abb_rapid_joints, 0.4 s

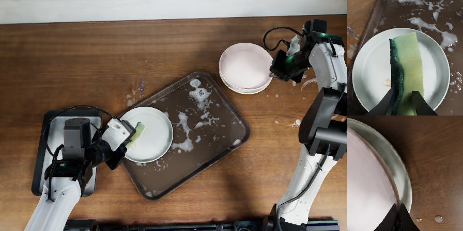R joints -15 133 111 -59 -18 13, 487 -322 52, 21 26 -94, -38 -86 -33, 3. L joints -3 64 28 -16 32 36, 262 145 98, 48 -55 -68, -75 -66 1, 17. Camera 32 21 894, 35 -1 -93, -3 -100 0
T_ROB_R: MoveAbsJ [-15.0,133.4,111.1,-59.5,-17.7,12.9], vmax, fine, tool0;
T_ROB_R: g_MoveTo 3.4;
T_ROB_L: MoveAbsJ [-3.0,63.9,27.5,-16.4,32.0,35.8], vmax, fine, tool0;
T_ROB_L: g_MoveTo 17.3;

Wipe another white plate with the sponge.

T_ROB_R: MoveAbsJ [-14.9,133.0,111.9,-59.5,-18.7,13.1], vmax, fine, tool0;
T_ROB_R: g_MoveTo 0.0;
T_ROB_L: g_MoveTo 0.0;
